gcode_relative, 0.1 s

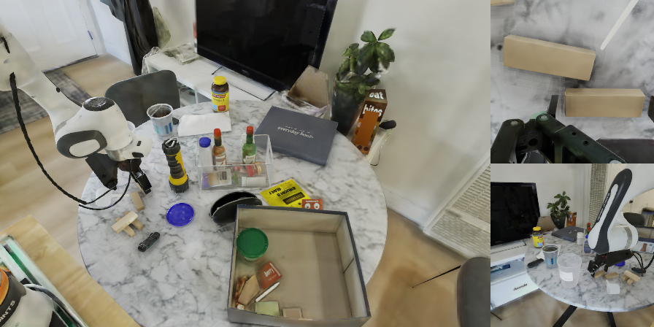R 431 171 12, 8 -1 -100, 20 98 0, 88. Camera 130 -470 743, 58 40 -71, 58 -81 2

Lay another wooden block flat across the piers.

G91 G1 X-0.1 Y-0.1 Z-0.4 A0.0 B0.0 C0.0 S87.7
